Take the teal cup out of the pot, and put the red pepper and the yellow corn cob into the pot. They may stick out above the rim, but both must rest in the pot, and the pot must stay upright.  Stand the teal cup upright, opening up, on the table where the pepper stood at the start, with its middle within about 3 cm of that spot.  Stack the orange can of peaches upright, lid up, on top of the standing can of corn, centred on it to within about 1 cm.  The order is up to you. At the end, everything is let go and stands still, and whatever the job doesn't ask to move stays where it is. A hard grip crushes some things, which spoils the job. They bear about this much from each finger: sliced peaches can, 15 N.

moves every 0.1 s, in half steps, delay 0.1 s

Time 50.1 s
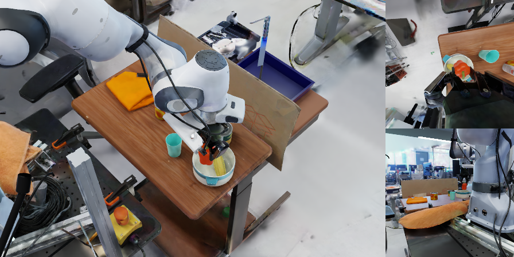C552 R508767436500600500440500580046e415633415

R498524499
R498550499
R500572500
R503588503
R506584508
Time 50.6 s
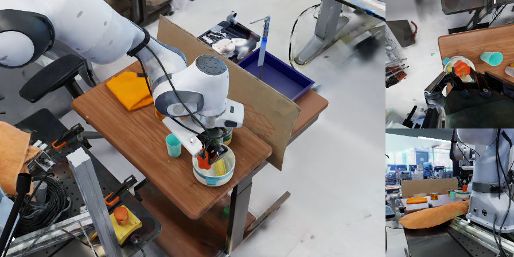C552 R507773435498600498440500580046e418635416

R509574511
R513558514505500495490
R513544512507500496490
R513528512507500496490
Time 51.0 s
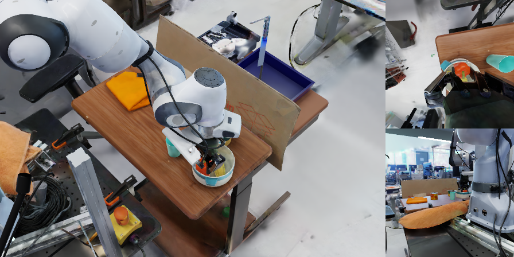C552 R506782435498600497440501580046e421639419

R514516510507500496490
R512510510507498496490
R512506510507500496490
R510506509507500496490
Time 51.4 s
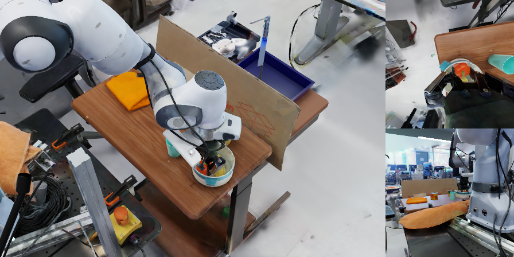C552 R507784435498600497440502580046e422641419

R510506509507500496490
R509506507507498498514
R505506504504498499507
R502502501502498501507
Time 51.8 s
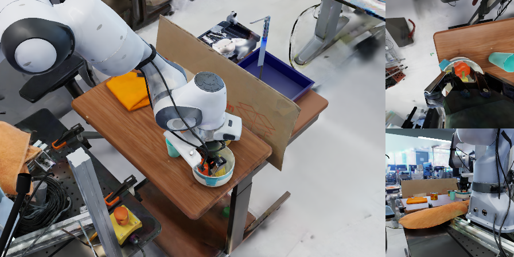C552 R508785436500600499441501581048e423641419

hold
hold
hold
hold
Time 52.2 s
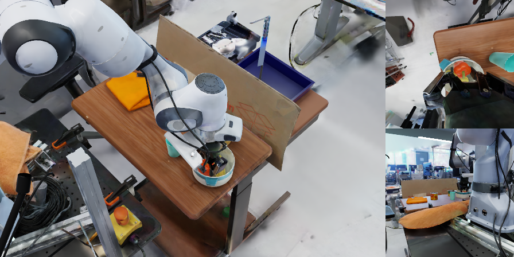C552 R508785436500600500440500580053e423641418

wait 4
R498468499
R498438499
R487404517500492500500
R472380532499486502500
R454396551498480501535
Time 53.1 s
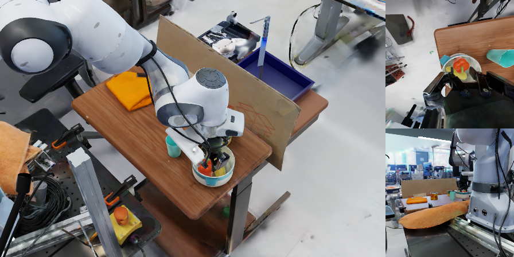C552 R510777439501600501438499579053e420638418

R438422563497478503535
R429452565495478503533
R427476567495478503523
R429486567495478503514
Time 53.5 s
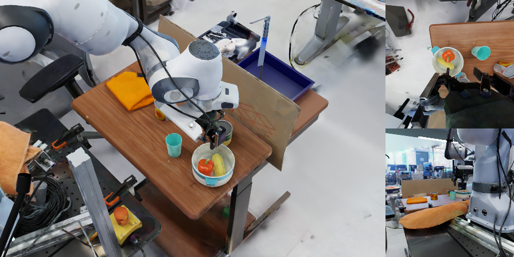C552 R505768450501600502431499572078e414633418

R431488568495480503505
R435488567495480503500
R437488569496480501500
R437488567494480500500
